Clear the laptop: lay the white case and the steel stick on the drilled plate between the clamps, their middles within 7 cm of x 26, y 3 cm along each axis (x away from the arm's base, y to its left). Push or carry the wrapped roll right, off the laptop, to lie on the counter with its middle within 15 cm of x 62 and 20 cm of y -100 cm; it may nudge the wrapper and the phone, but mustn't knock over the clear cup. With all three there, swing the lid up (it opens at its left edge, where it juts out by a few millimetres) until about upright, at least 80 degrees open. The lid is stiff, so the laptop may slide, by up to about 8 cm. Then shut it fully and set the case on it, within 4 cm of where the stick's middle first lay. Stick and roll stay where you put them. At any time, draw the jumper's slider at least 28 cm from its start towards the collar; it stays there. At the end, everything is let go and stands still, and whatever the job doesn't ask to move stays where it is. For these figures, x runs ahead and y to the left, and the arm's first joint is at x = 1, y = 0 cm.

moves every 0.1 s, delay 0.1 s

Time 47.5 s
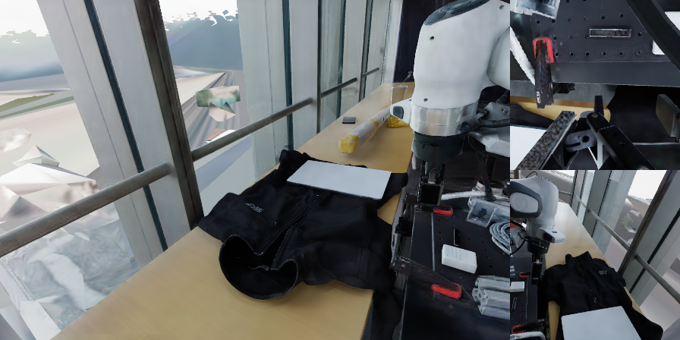C525 R583581361519597515446523419055e641429317

R478508533509500492500
R476508540512500491500
R479509529508500493500
R478511530509500494492
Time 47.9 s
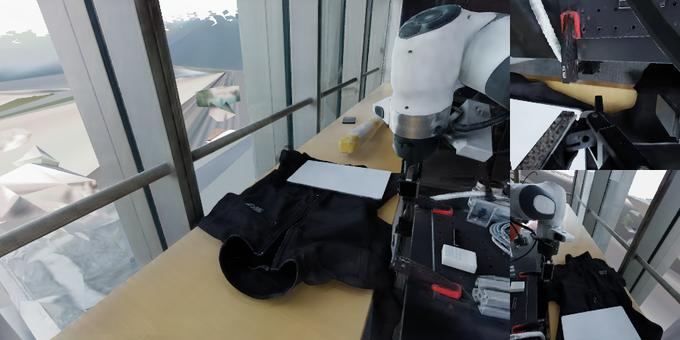C525 R579580373525592528448538423055e634430324

R477511534510500493492
R476510540513499492495
R479511530509500494500
R478513531509500494500
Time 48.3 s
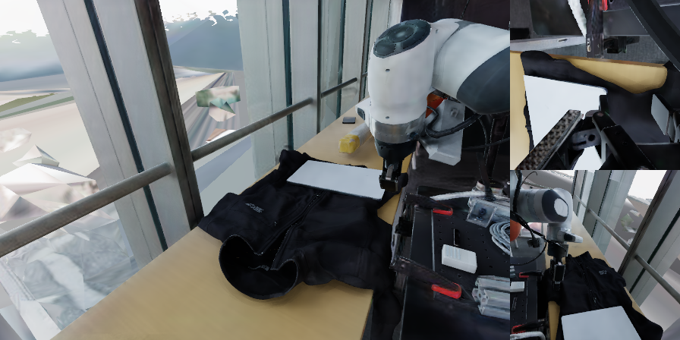C525 R576579383529587539451549427046e629432330

R477513534511500493500
R475513539513499492500
R472516540513499492494
R469521540512499492494
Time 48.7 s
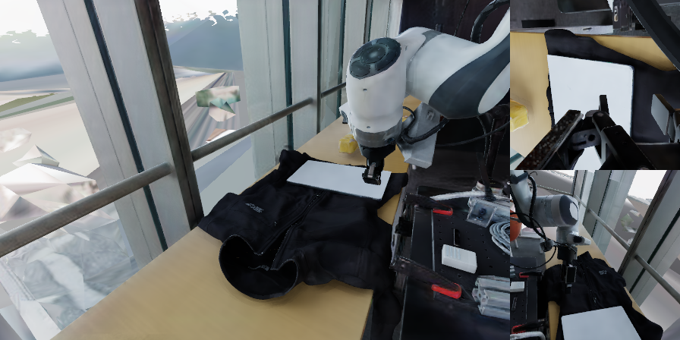C525 R571578394534580550455560434046e623436337

R470523537511499493495
R468529535507500494500
R466533533503500496500
R465536533501500497500
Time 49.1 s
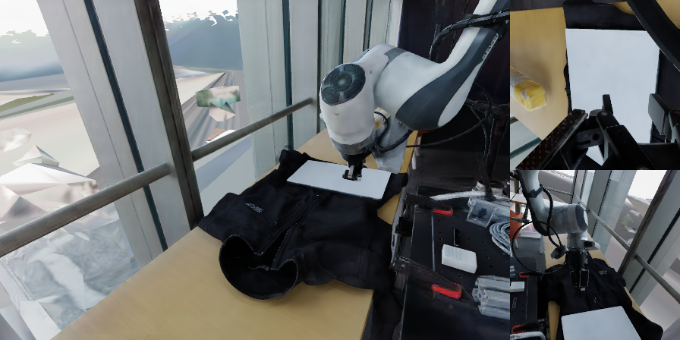C525 R564580406537572558459569441040e615442344

R472532525
R475535521500499497500
R478535517499499496500
R480535514499499496500
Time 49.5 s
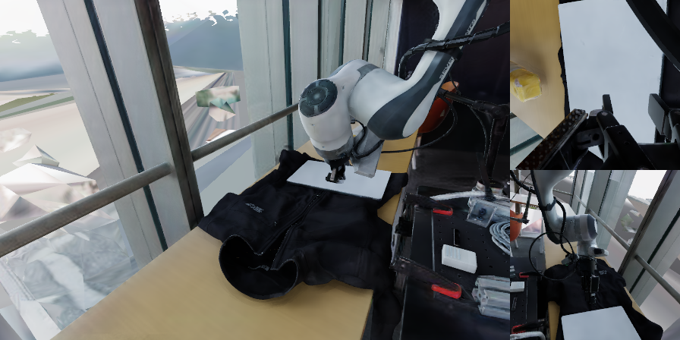C525 R558586414538572558457569442040e609449351

R485530510499498496500
R490530507499498496500
R494529504499498496500
R495528502499498496500
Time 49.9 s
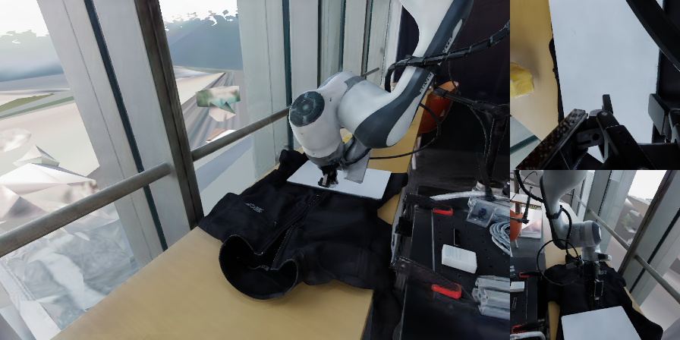C525 R554591417538572558457569442040e605454354

R495524500499498497500
R496524499500498497500
R496523499500498497500
R497524499500498497500
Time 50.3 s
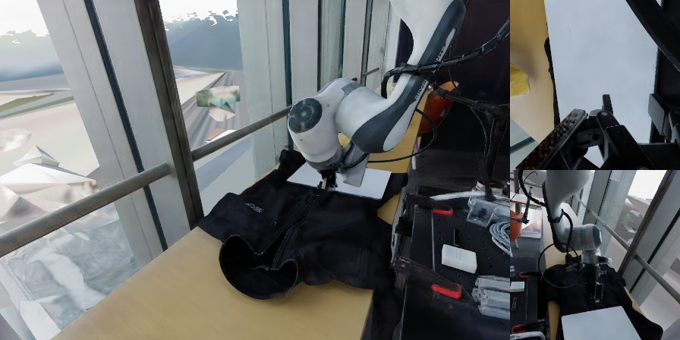C525 R554594418539572558458570442040e604456355

R497526499
R497525499
R497523499
R496520498
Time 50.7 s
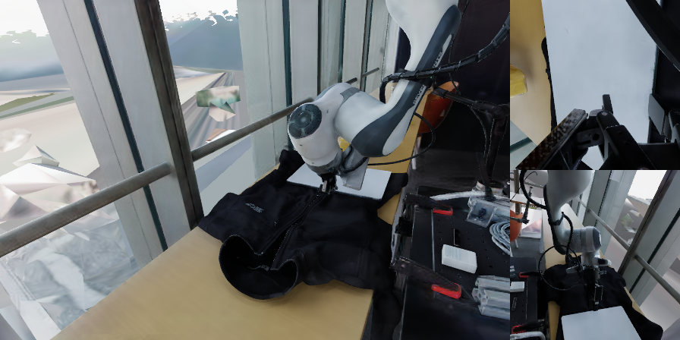C525 R555596419539571558459570442040e603457356

R496518498
R496517497
R496516497
R496515497
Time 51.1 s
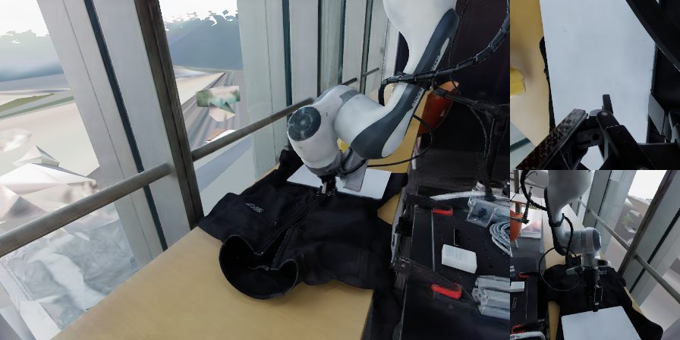C525 R555597419539571558460570441040e602459356

R497511498
R498506500
R499502501
R500502500
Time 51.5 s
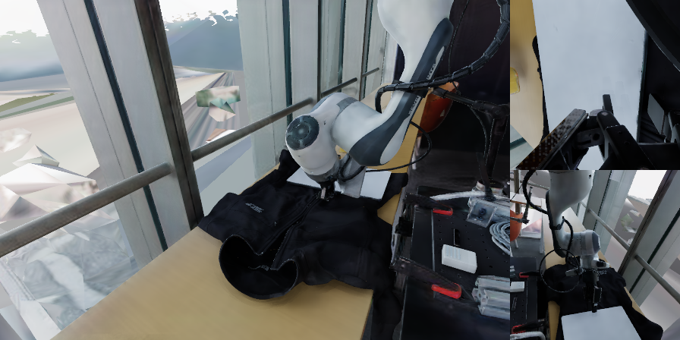C525 R554600418540570559461571441040e600461357

R501502500
R501502500
R502502502
R504502504
R505502506
R506502508
R507501508
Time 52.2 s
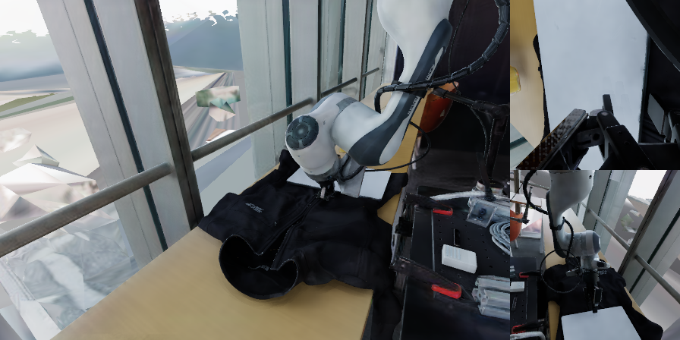C525 R554600419540570559461571442040e600461357

R507500508
R506496506500500500500
R507492506
R507487507502500498500
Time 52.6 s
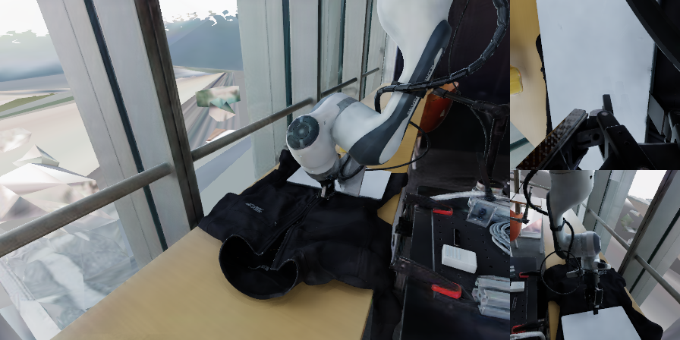C525 R555600421540570560461572442040e600461357

R508483508504500497500
R509478509507500495500
R510473510509500494500
R509469510511500493500
R508466509512500492500
R506469508510500494500
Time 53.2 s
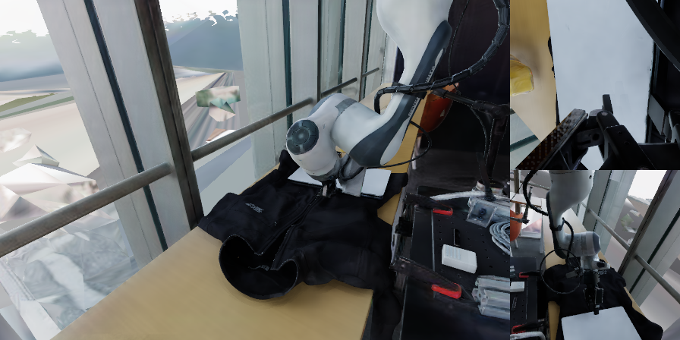C525 R556598422542565563465576446040e599461356

R505474507507501496500
R504478507505501498500
R505480507504501498500
R505480507504501498500
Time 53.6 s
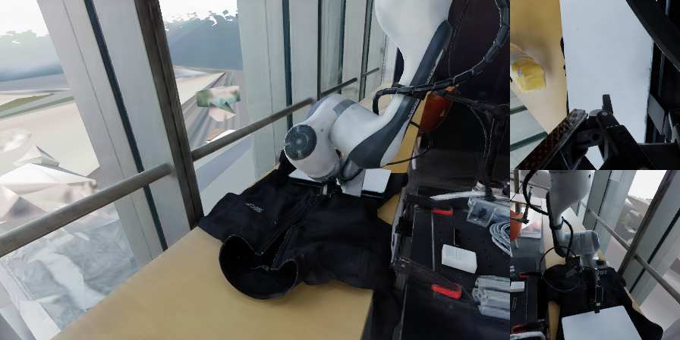C525 R556596422544561566467579449040e598461354

R505480507504500498500
R504482505503500498500
R503485503
R503490500
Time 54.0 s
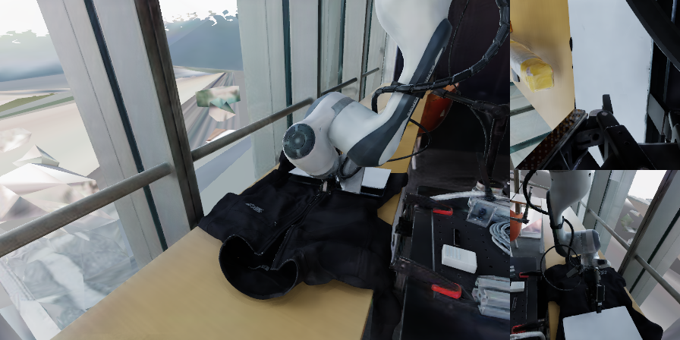C525 R557593424545558568467581452040e598461354

R502494498
R503498497
R502501497
R502502497
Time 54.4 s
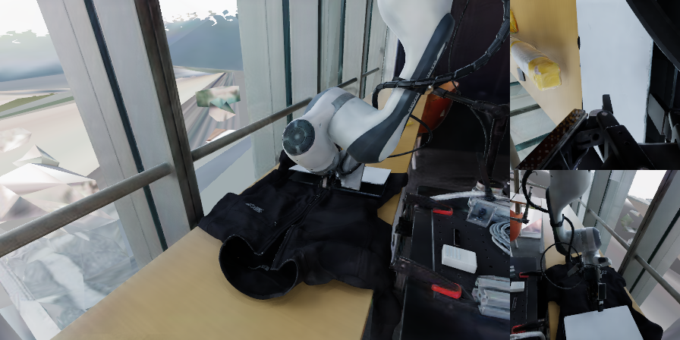C525 R557590425546557568467582453040e599459353

R502503497
R501504498
R500505498
R499505499
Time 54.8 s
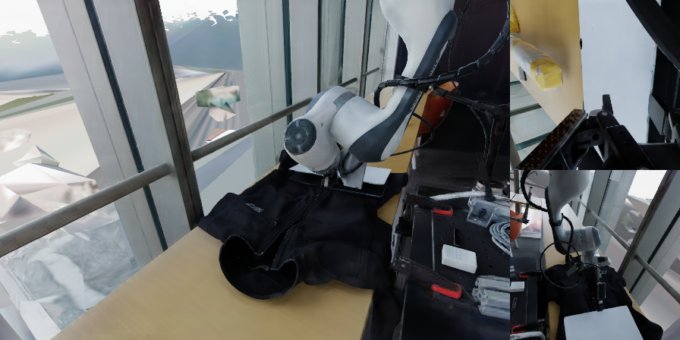C525 R558589424546557569468582453040e599459353

R499505499
R499505499
R499505499
R499505499
R498505499
R498505499
R498504500
R498504500
R498502500
R496502498
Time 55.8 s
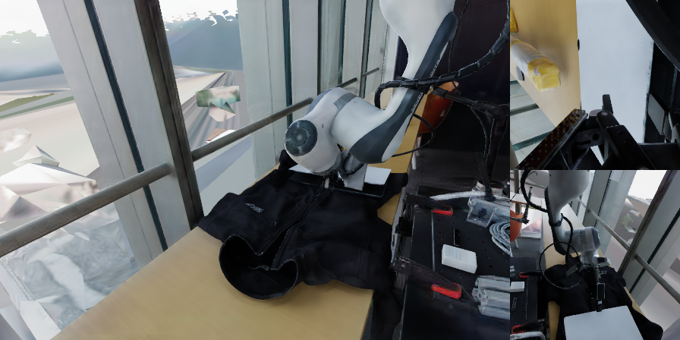C525 R558590424546557568469582452040e599459353

R494502495
R495507496
R496512497
R501514504
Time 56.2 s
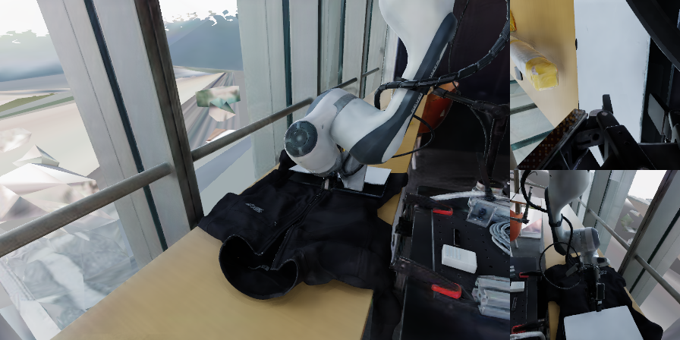C525 R557591423545558568469582451040e598459353

R505514511
R507512517
R508511521
R506505520
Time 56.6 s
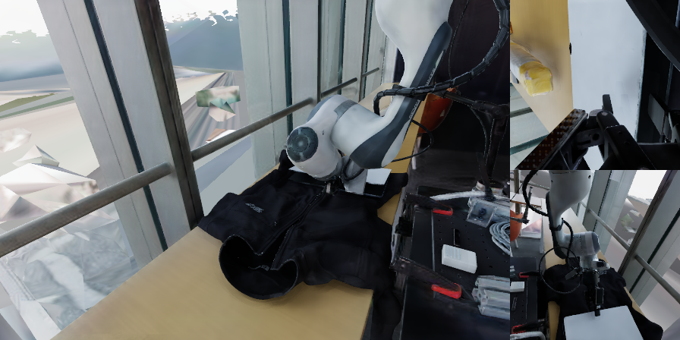C525 R560596426547558567469581451040e598462355

R504500516
R502488513502499502500
R500477511502498502500
R502464512502498502500
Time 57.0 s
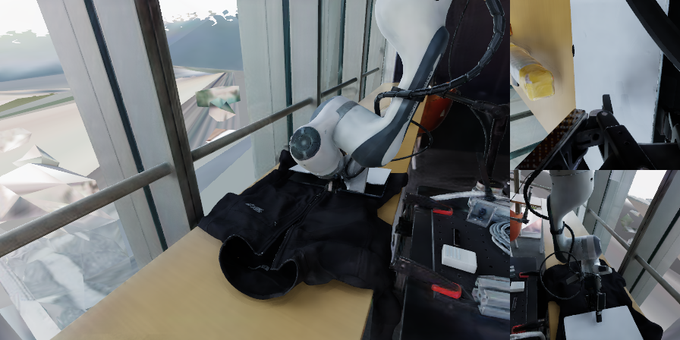C525 R562596429547558567468581451040e598462356

R504453513
R508449514500498501486
R510448513498499502486
R512453511496499503465
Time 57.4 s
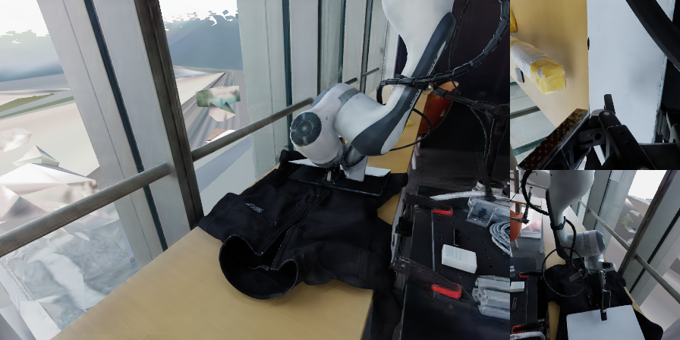C525 R562588433545559567468581451032e602458355

R513459508495500503475
R516461510490500506475
R518460513485500509484
R521459518481500512493
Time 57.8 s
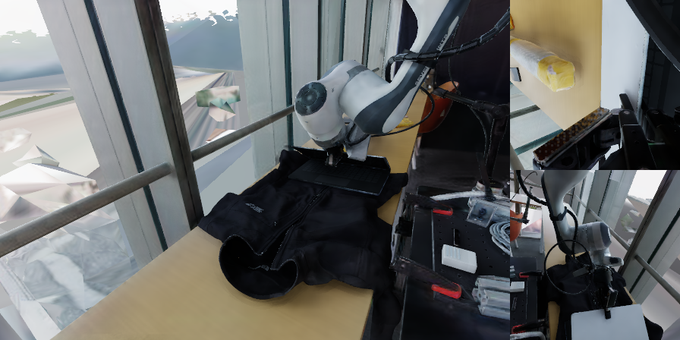C525 R563580436542565563464576446007e609451354

R522461520479499514494
R522467520478498515495
R522471520478498514495
R522474520478499514495
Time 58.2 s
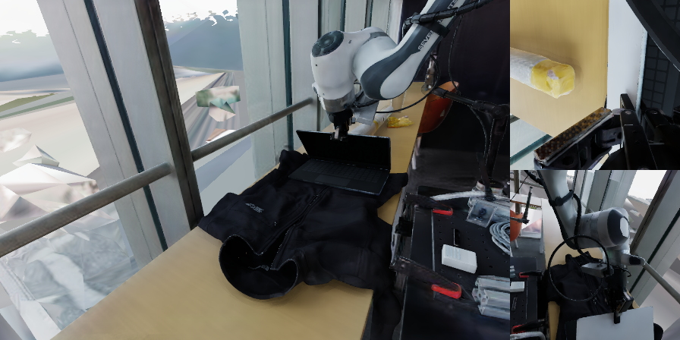C525 R569570444531583547454556432005e621444354

R522477521478499513495
R522480522478499513495
R521483523478499513495
R520486523479499512495
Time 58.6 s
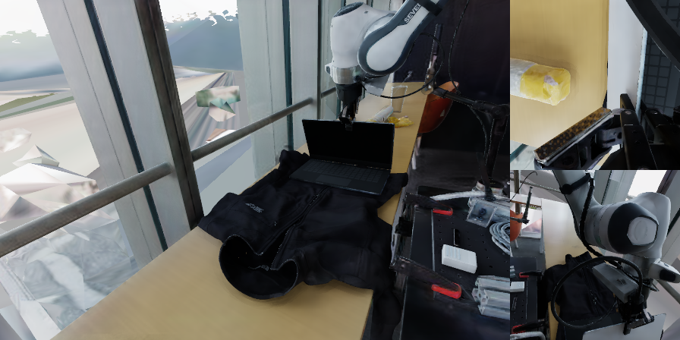C525 R575565452517595527447532422005e629442356

R516489521481499511495
R511491518483499509495
R504493511488499506495
R501495508490499505495
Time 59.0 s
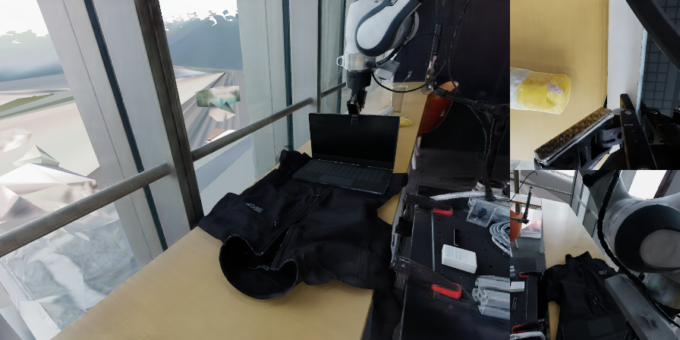C525 R582562460504599509444510418005e634443361

R500495507491499504495
R500496507490499504495
R500496507490499504495
R500496506491499504495
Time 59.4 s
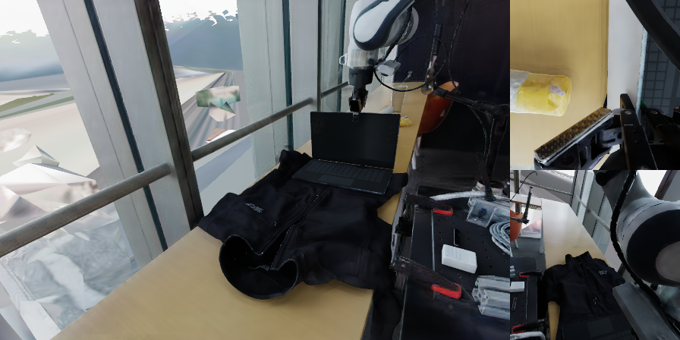C525 R583562462501600504444504417005e635445364

R500497506491499504495
R500497505491499504495
R499497503492499503495
R497497501494499503495
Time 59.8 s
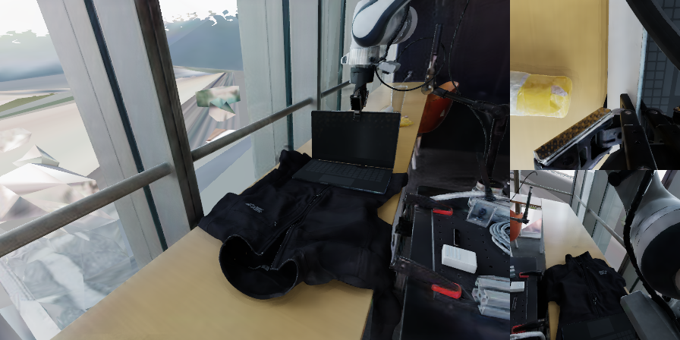C525 R585562465498600498445498417005e636447367

R496497499495500502495
R495497497496500501495
R495497497496500501495
R495497496496500501495
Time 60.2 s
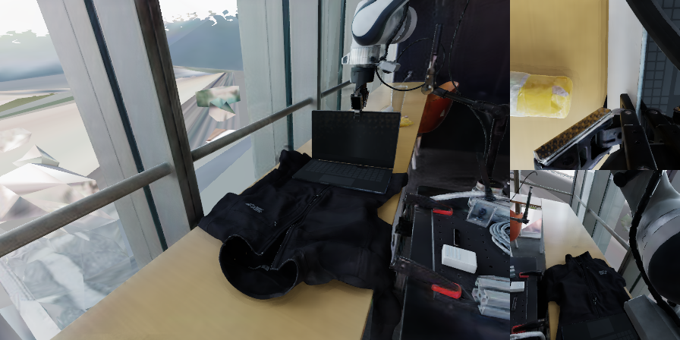C525 R585562466497600497445496417005e637448369

R495497496497500501495
R495497496
R495497495
R495498495
